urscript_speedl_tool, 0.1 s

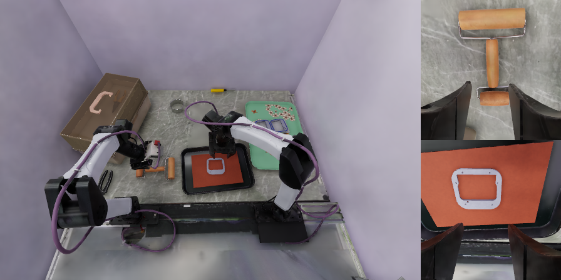R 65 749 359, -2 99 17, 100 1 4, 59. L -254 750 324, 53 85 3, 8 -1 -100, 46. Camera 862, 2 86 50, 100 -2 0

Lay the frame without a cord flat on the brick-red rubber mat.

speedl(in_tool([0.000, 0.000, 0.000, 0.00, 0.00, 0.00]), a=5) # right
rq_move(86) # right
speedl(in_tool([0.000, 0.000, 0.000, 0.00, 0.00, 0.00]), a=5) # left
rq_move(127) # left
